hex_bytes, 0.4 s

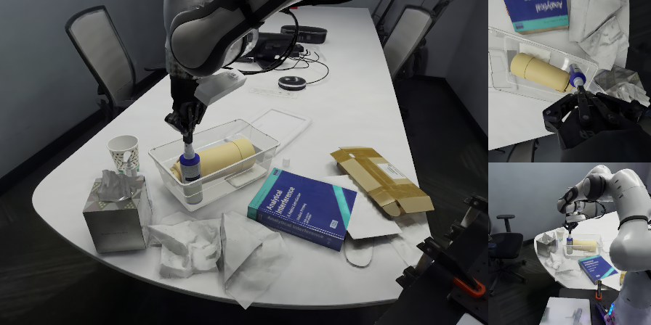R -125 399 656, -8 100 5, -52 0 -85, 0. Camera 597, 1 58 81, 100 -3 0

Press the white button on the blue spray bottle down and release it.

7E6802724800800800FF9
